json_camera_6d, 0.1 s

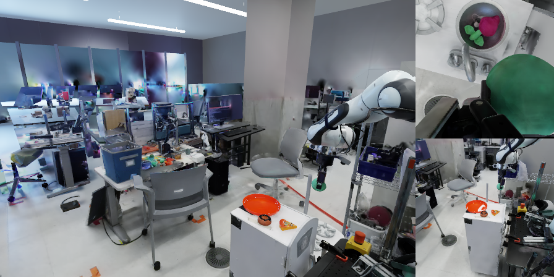R 553 233 1126, -10 97 22, -47 15 -87, 55. Camera 626, 0 -96 -27
{"arm": {"position": [0.553, 0.233, 1.126], "rotation": [0.878, 0.193, -0.439, -0.469, 0.153, -0.870], "gripper": 0.055}}

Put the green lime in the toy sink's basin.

{"arm": {"position": [0.574, 0.260, 1.141], "rotation": [0.901, 0.209, -0.380, -0.418, 0.184, -0.890], "gripper": 0.015}}
